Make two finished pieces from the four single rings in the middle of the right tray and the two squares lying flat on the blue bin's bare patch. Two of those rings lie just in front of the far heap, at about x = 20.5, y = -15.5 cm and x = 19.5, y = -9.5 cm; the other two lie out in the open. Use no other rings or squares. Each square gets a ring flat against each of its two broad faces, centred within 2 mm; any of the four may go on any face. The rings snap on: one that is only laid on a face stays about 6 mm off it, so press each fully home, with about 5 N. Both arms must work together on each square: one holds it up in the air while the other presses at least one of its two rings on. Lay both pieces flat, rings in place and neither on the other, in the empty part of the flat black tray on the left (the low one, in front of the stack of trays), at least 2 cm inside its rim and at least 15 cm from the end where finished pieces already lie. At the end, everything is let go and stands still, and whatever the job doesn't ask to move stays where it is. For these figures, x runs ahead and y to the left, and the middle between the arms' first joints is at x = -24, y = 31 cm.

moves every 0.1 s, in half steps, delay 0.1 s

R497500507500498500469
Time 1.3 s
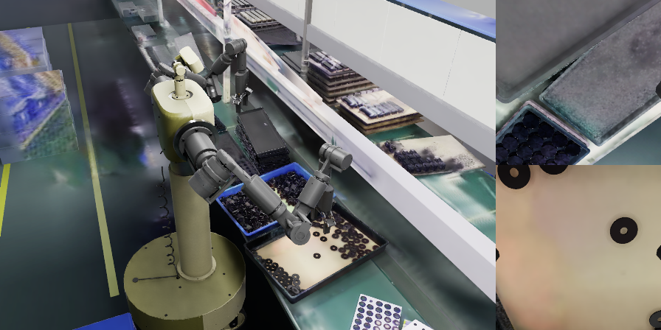C534 R569794575502600498539497408079e539756537 L492768767500600496464496407079e450735786

R493500512500498500469
R477500540499488502479
R461500568499480502500e509488530
R447500599502472501506e509486547
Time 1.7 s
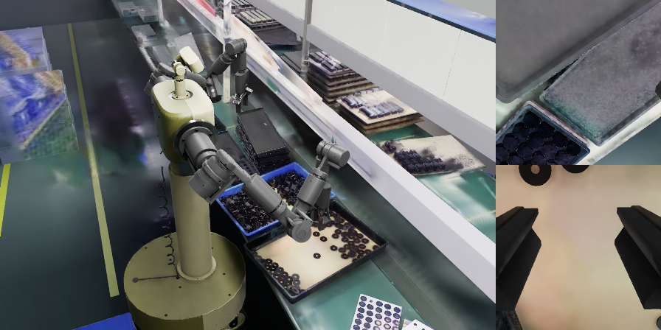C534 R564794583502600498547497412046e539756543 L492768767500600496464496407079e450735786

R439500618501464503500
R434500624501462503500
R434498624502462501500
R433498626502464501500e496476589
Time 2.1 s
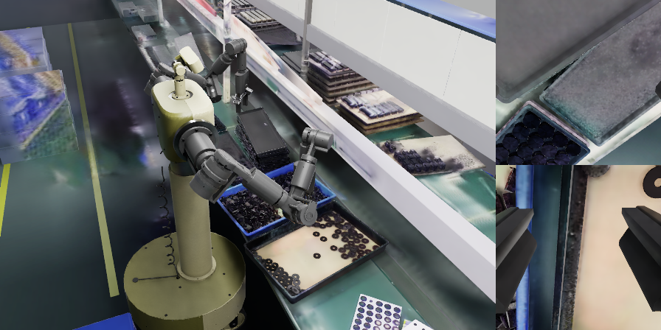C534 R551794609501600499570499428047e539753558 L492768767500600496464496407079e450735786

R433498626501464503500e492468588
R438500615500464500500
R443504607500470500500
R462522573502480501500
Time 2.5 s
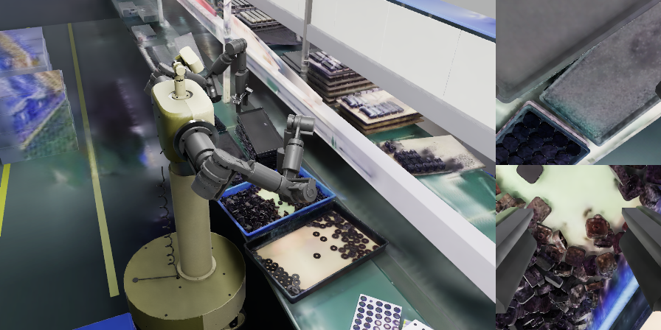C534 R538795634500600500586500449047e536749574 L492768767500600496464496407079e450735786

R476536544502488501500
R488540519
R496536505
R498522499
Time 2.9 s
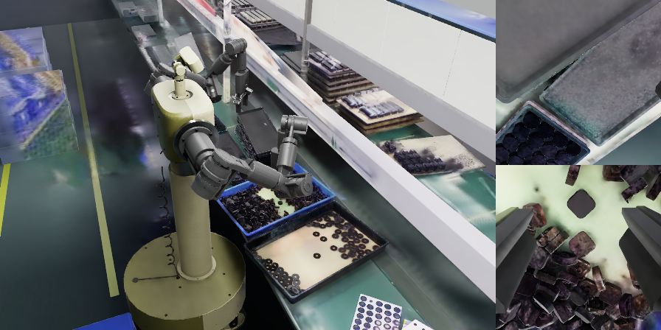C534 R534802640499600501589501454047e533750579 L492768767500600496464496407079e450735786

R500506500
hold
hold
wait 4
R498500499500502500478
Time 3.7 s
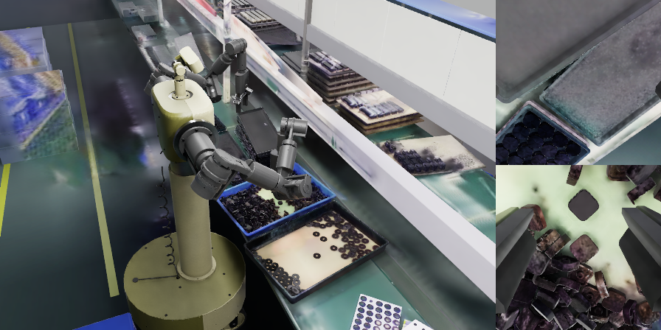C534 R534803640499600501589501454047e533752579 L492768767500600496464496407079e450735786

R500500500500504500478
R500500500500518500486
R500500500500530500500
R500500500500548500500
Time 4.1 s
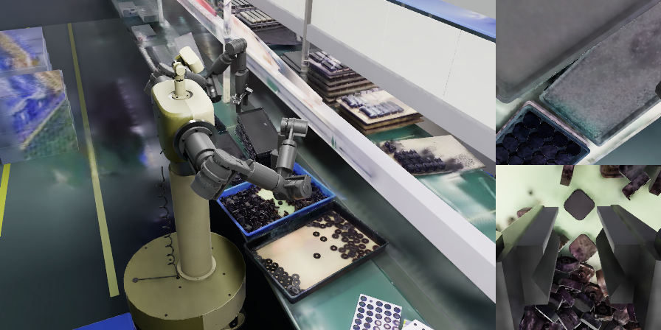C534 R535803639500600501584501445022e532752579 L492768767500600496464496407079e450735786

R500500500500564500500
R500500500500576500500
R500500500500584500500
R500502500500586500500
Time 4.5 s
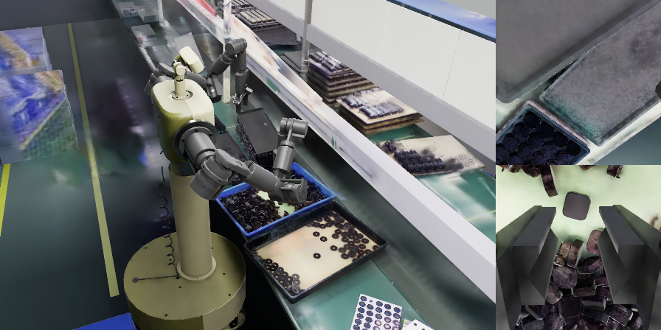C534 R535803639500600501536501407023e527756582 L492768767500600496464496407079e450735786

R500502500499588502500
R499500502499588502500
R499500502500588500500
R500500500500588500500e478510512
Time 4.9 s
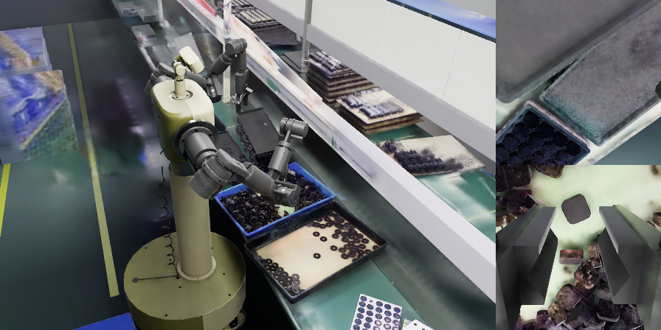C534 R536803640500600500477500403023e521759586 L492768767500600496464496407079e450735786

R500500500500588500500e482506512
R501500498500584500500
R500500500500580500500
R500500500500568500500
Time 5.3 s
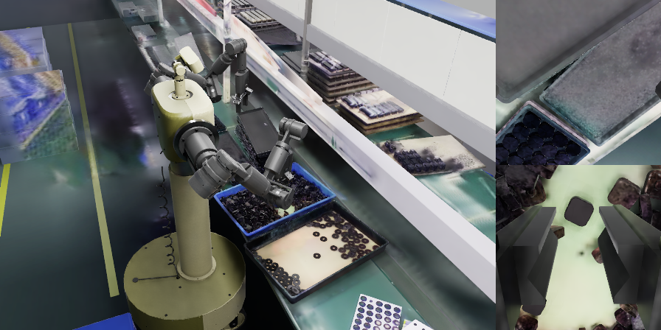C534 R537803640501600500416501445023e515761590 L492768767500600496464496407079e450735786

R500500500502554501500
R500504500501536503500e502502496
R497508501499522502500e511500489
R500520500500510500500
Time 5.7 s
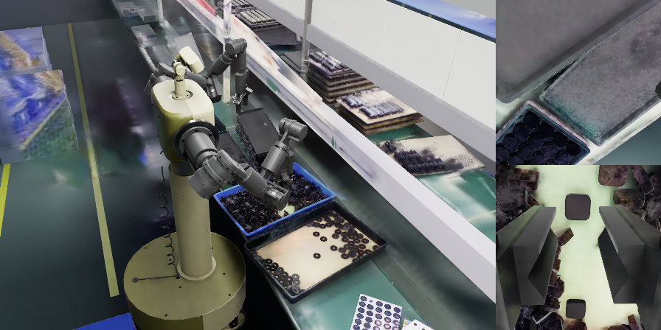C534 R536804640499600501404500473023e512763591 L492768767500600496464496407079e450735786

R500532500
R499536497
R499536497
R500524500e509506482
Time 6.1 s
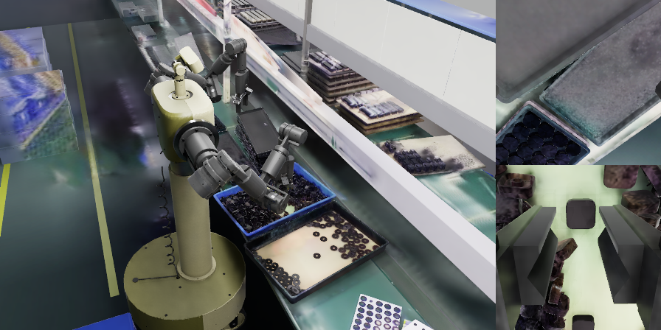C534 R537810640500600501404500473023e512765589 L492768767500600496464496407079e450735786

R500512500e516500483
R501504498
hold
hold
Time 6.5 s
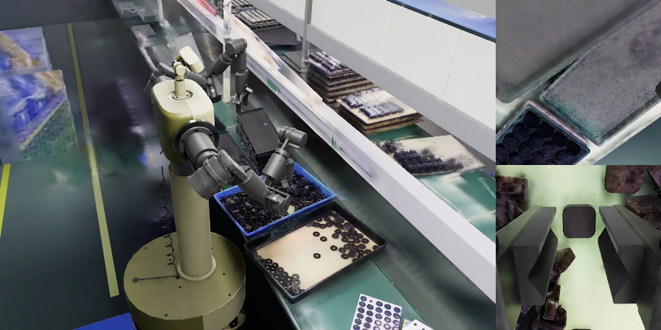C534 R536813640500600501404500473023e513766586 L492768767500600496464496407079e450735786

hold
R500502500
R499504502
R497510501
R500514500
R500510500e511500489
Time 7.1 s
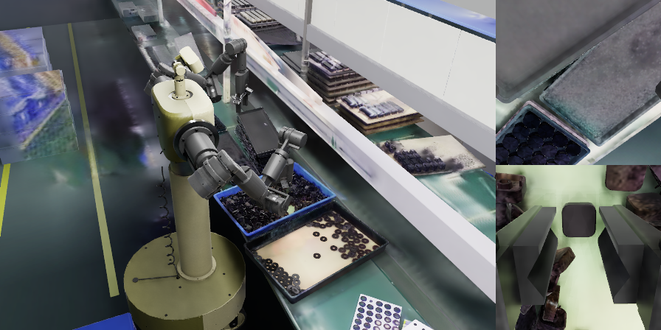C534 R536814640500600501404500473023e513766586 L492768767500600496464496407079e450735786

R500506500e513498488
R500504500500500500488
R500502500500500500488
R500500500500500500492
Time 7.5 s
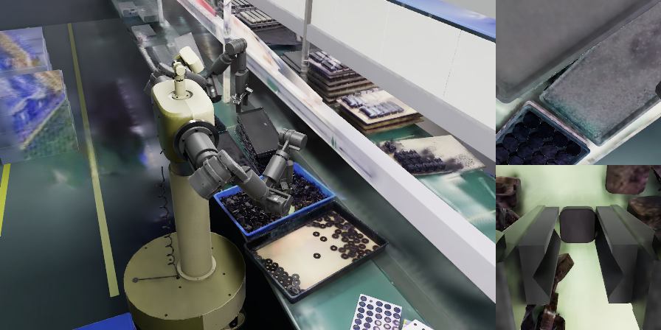C534 R536815640500600501404500473018e514766584 L492768767500600496464496407079e450735786

R500500500500500500495
R500500500500500500495
R500500500500500500495
R500492500500500500505 L502498494498500499500
R500482500 L502496490496500498500
R500444500 L509492463485500494500e484486519
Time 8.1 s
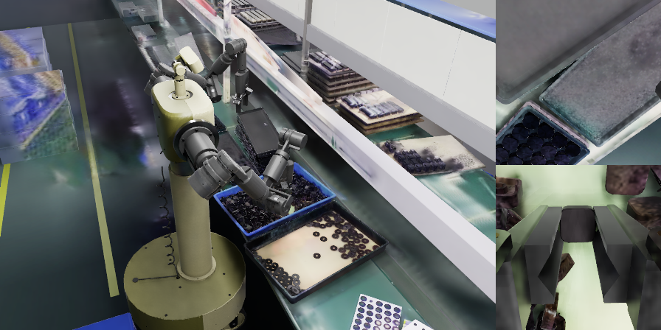C534 R536815640500600501404500473017e515765585 L492767767500600495464496407079e450735786

R500412500502498501500 L518486436474500489500e478488523
R503388503517490505500 L529482408463502485460
R503376503529484510500e553460491 L540482380454502481460
R504374502545474512500e557470471 L544484365450500480460
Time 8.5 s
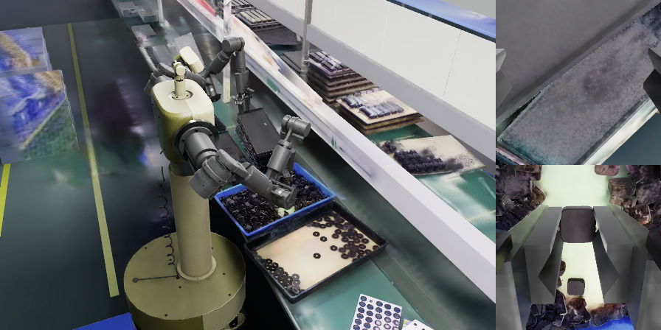C534 R536791640495599512406499467017e521759587 L498764747511594468462475411050e448738785

R506374500557466513500 L547484359448500479477
R510386497562468512500 L549488358448502479500
R509396499565468509500 L552494361450502480500
R508436497568472504500e507540429 L552496361448500479500
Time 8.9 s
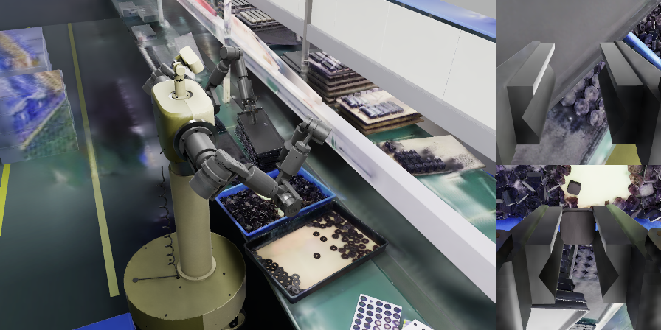C534 R537767641481585548416511447016e528757580 L508761720523575438455452425024e447753775

R509468499568474502500e486568412 L554496362448500479500
R508488497567476499500 L554498362448500479500
R508494497570480498500 L554498362448498479500
R506498496571486496500 L556498363449498481500
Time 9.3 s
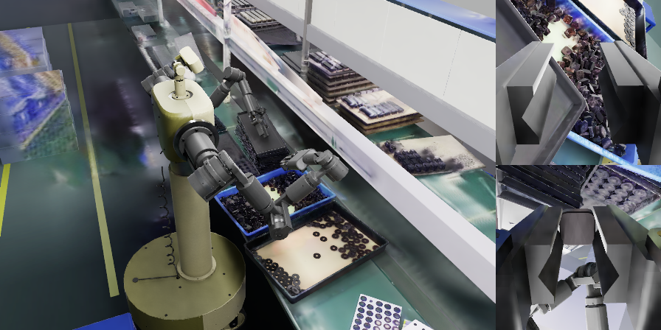C534 R539760640467551580428541444017e524769567 L520760690533541415444436447024e442772754

R506498496571490496500 L554496362451500482500
R504498502560494496500 L551496370460500486500e479526414
R502498505551498497500 L548496377468500489500e491512438
R495498511531498498500 L538498403481500494500
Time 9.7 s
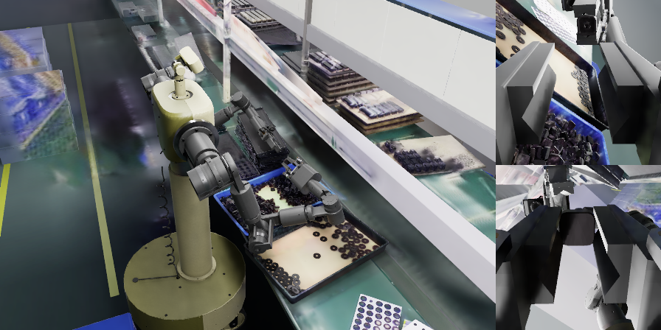C534 R540759640462510592435568466017e510780563 L532760661537507407436430469024e436781732

R494498515513500501500 L526500426489500500500
R495498511 L515498459e508498512
R497500507 L508498481e505498541
L504502495
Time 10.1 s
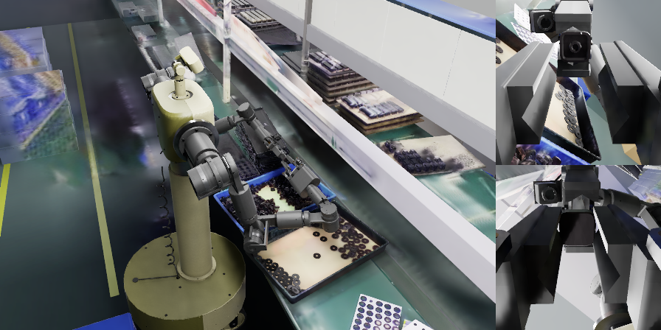C534 R540759642462500593435571473017e507781565 L537759647537499407434429475024e438781726

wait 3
R501498503
R503496503
R500498506
R497498512
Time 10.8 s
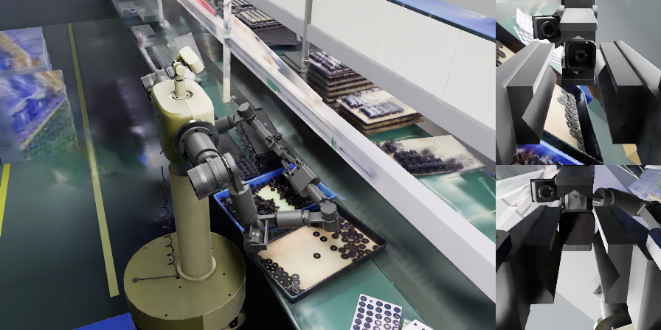C534 R540759643462500593435571474017e506781565 L538759648538499408434429474024e438781729

R498500510
R498500506
R498500504
hold
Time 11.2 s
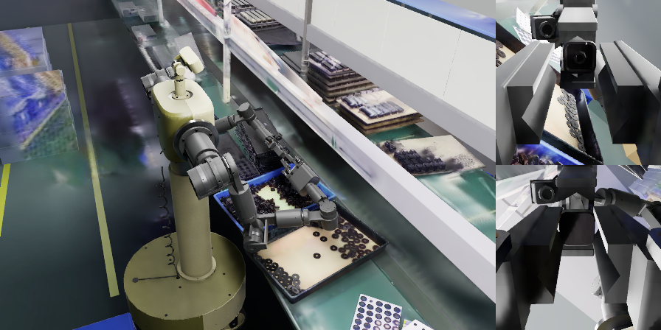C534 R539759644462500593435571474017e506781566 L538759648538499408434429474024e438781729

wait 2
R499498502
hold
R498500506 Le501498535
R495500511 Le502496544
R496498509
R497500507
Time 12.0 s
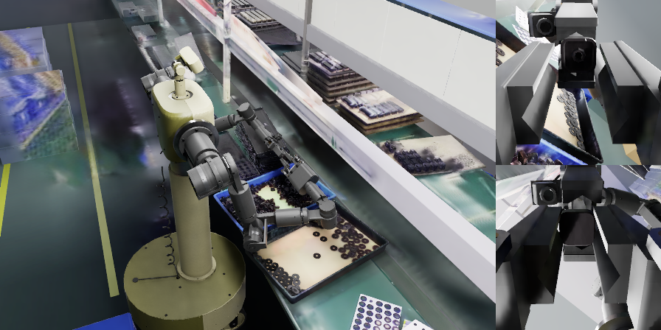C534 R539758646462500593435571474017e506781567 L537759647537499407434429474024e438781734

R498500504 L498500499500500500486
L500500500500500500486e503494540
L500500500500500500490e505494536
L499502502502500501493
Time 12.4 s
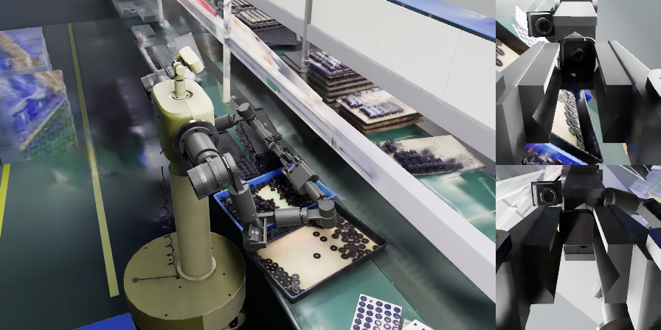C534 R539758647463500593435571474017e505781567 L537759647537499407434429474018e438780736

L500500500500500500493
L500500500500500500493
hold
hold
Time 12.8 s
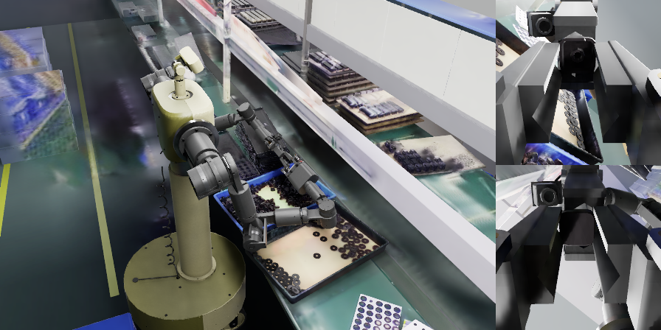C534 R539758647463500593435571474017e505781567 L537759647537499407434429474018e438780737

hold
hold
hold
hold
R500500500500500500516
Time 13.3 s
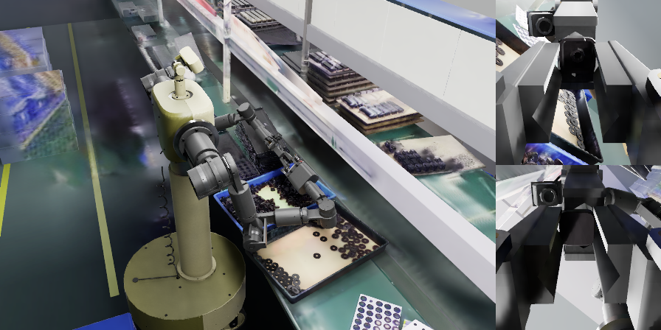C534 R539758647463500593435571474017e505781567 L537759647537499407434429474018e438780738

R500500500500500500517
R503500493500500500513
R506500485
R520500452496500494500
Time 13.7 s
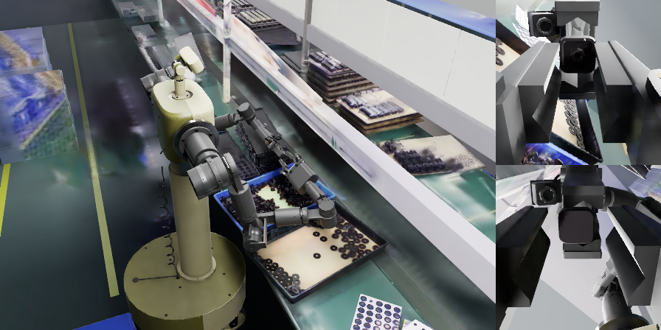C534 R539758646462500593435571474032e507780566 L537759647537499407434429474018e438780738

R533502419491500490500
R546504383474498468500
R553506355457496446500
R555520343448490436500
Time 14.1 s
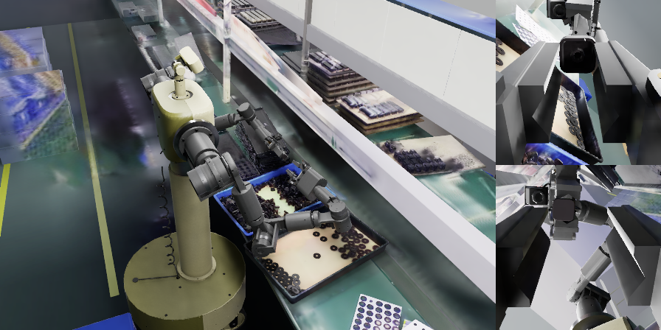C534 R546759626463520591449577462032e518776553 L537759647537499407434429474018e438780738

R552538340443482433500
R552568335440478436500
R553594334437474437500e520432355
R547606342436468446500e501440366
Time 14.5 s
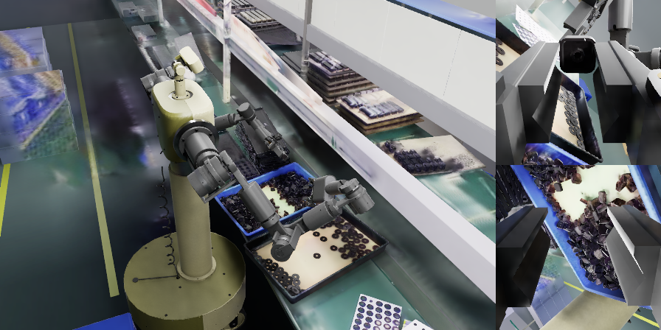C534 R557770591474571566497568426032e533762528 L537759647537499407434429474018e438780738

R544610345434466451500
R532610384435466458500
R520610420437466463500
R510598459458474476500
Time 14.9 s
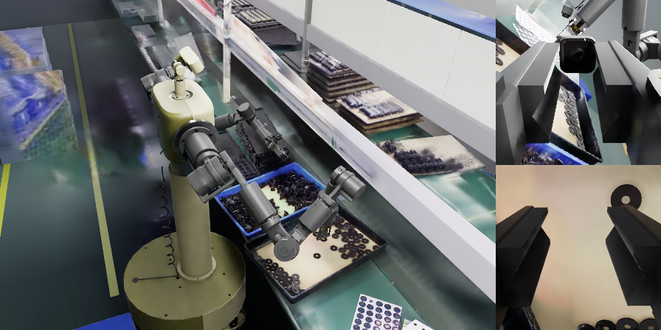C534 R565795563494598518537519409032e532754509 L537759647537499407434429474018e438780738

R504588484477486488500
R500558494489494495500
R498530499
R502512501
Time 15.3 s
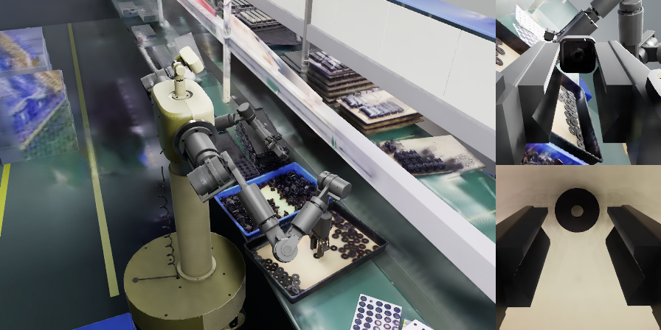C534 R566811559502600502547501411032e528757508 L537759647537499407434429474018e438780738

Re502494494
Re502492494
hold
hold
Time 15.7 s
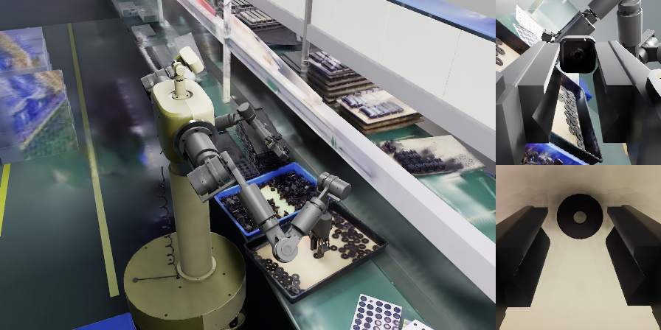C534 R566812560502600502547501412032e528757508 L537759647537499407434429474018e438780738

hold
R501506498
R503512499
R503512499
R500512500
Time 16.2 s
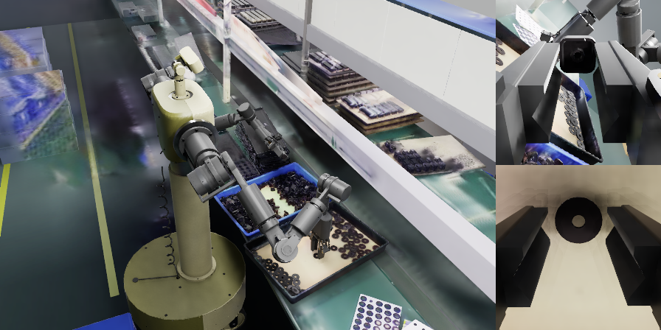C534 R566813560502600502547501412032e528757508 L537759647537499407434429474018e438780738

R500508500
hold
hold
hold
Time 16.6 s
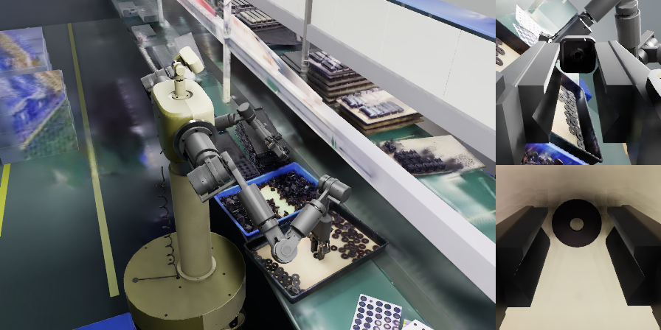C534 R567814559502600502546501411032e527757507 L537759647537499407434429474018e438780738

R500504500
R497506501
R497508501
R500508500
R500506500500500500486
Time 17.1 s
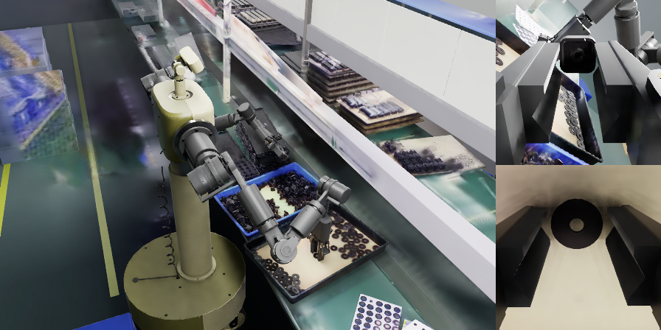C534 R566816559502600502546501411032e527758507 L537759647537499407434429474018e438780738

R500502500500500500486
R501500498500500500491
R498500499500500500495
R500498500500500500495
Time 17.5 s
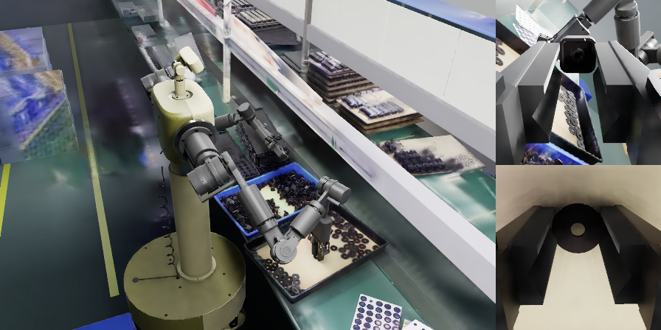C534 R567816559502600501546500411024e526758507 L537759647537499407434429474018e438780738

R499500502500500500495
R499502502500500500505
R500490500
R500480500
R495464511
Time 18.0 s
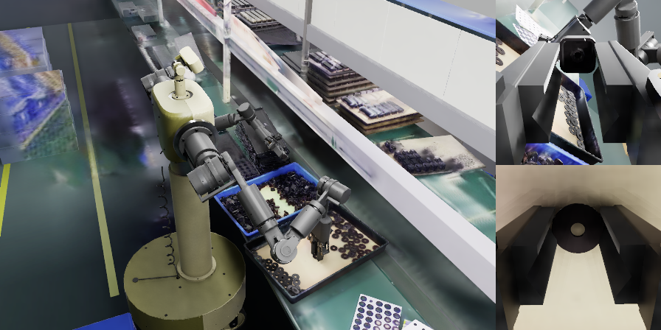C534 R566815559502600501547500412024e527757508 L537759647537499407434429474018e438780738

R492450520
R480452548500498500500
R469460570500496500500
R462478588500494500500
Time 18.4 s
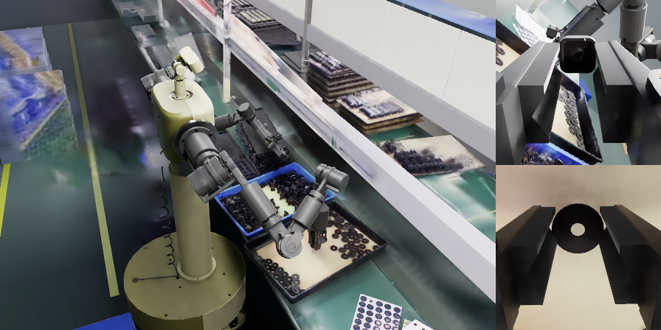C534 R563806566501600501547501412024e532756515 L537759647537499407434429474018e438780738

R458494597499494502500e524506579
R457498599e520500577
R458498597500494500500
R459498596500492500500
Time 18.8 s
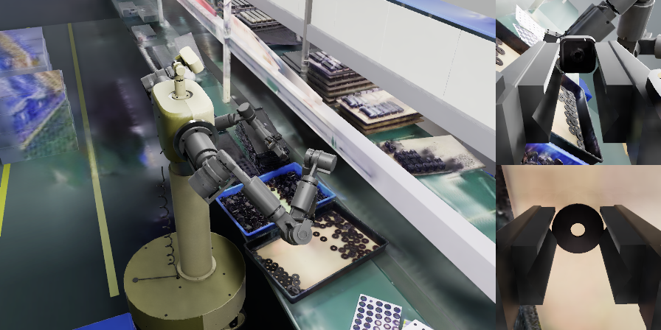C534 R553804586500600501549500413024e536758532 L537759647537499407434429474018e438780738

R460498594
R466498577500496500500
R474498558e510484545
R485502531e512482513
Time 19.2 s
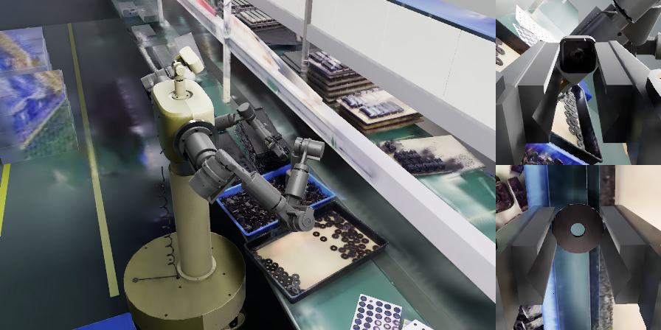C534 R545804605500600500552500414024e537759548 L537759647537499407434429474018e438780738

R496504509
R498512504
R499516502
R500512500
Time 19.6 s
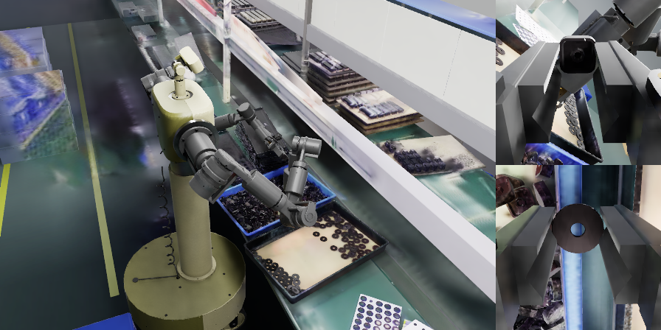C534 R544805607500600501553500415024e538757549 L537759647537499407434429474018e438780738

R502510501e506492490
R502504501e507490492
hold
hold
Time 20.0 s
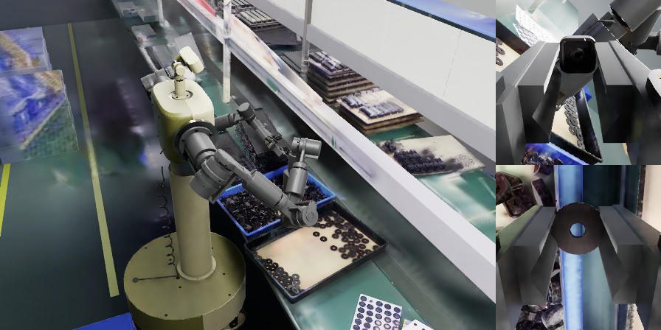C534 R544807607500600500553500415023e538756548 L537759647537499407434429474018e438780738

hold
R501492503
R502486501
R499454502502500501500
R498424504506502502500
R499404519525516512500e528464485
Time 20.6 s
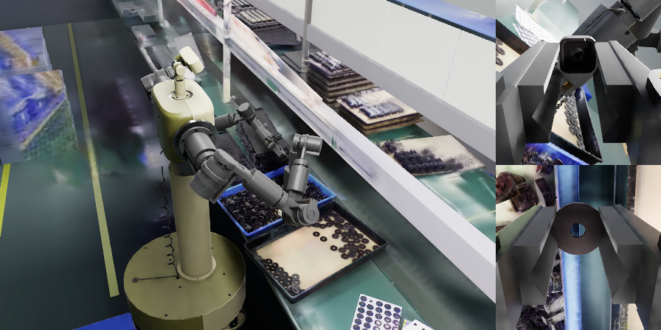C534 R544800607499600501552501415023e540755548 L537759647537499407434429474018e438780738

R497394533545530523500e519476458
R496390548557538534500
R494390558564542544500
R492400562565540552500
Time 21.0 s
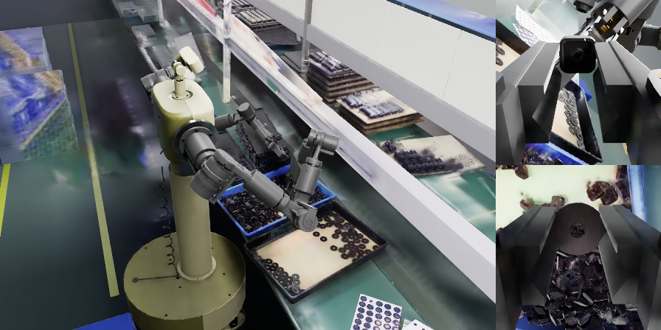C534 R543776616484591538526542413023e541753543 L537759647537499407434429474018e438780738

R492412562562538560500
R494442562560532565500
R493470564559526567500
R491488559556520570500
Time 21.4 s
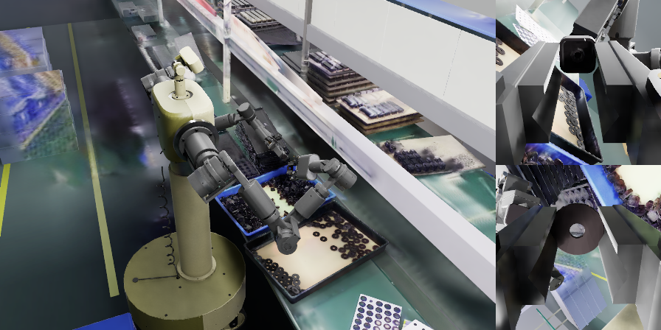C534 R542759632466543583469579446023e527770542 L537759647537499407434429474018e438780738

R491494555553514571500
R489498543539506553500
R490498535524502531500
R493496523511500515500
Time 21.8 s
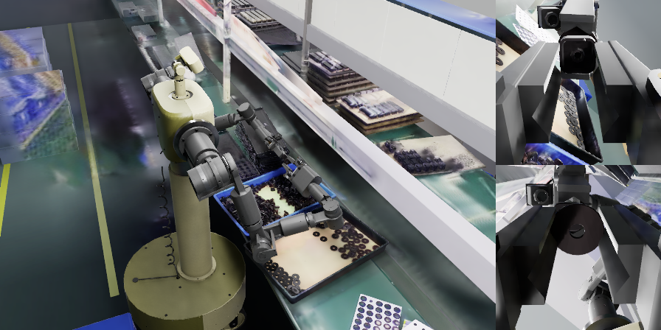C534 R541759641462502593436572472023e510781549 L537759647537499407434429474018e438780738

R495496511
R498500504
hold
hold
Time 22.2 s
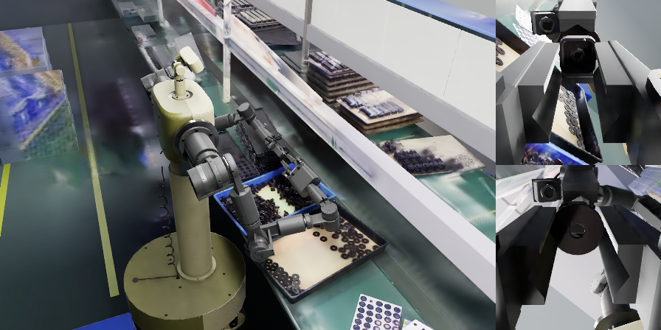C534 R540759642462500592435571473023e508782552 L537759647537499407434429474018e438780738

hold
R497498507
R497498512
R494498519
R490498524
R493500517
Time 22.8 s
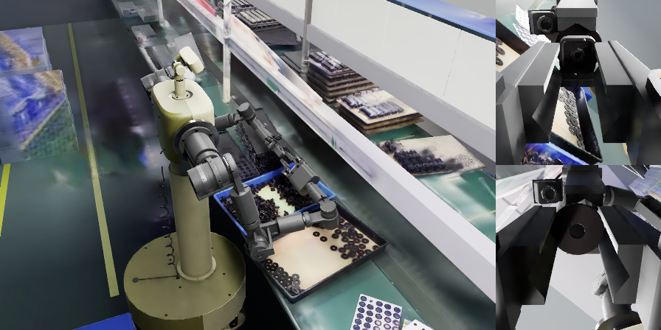C534 R539758646462500593435571474023e508782553 L537759647537499407434429474018e438780738

R497500507
hold
hold
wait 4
L500500500500500500514
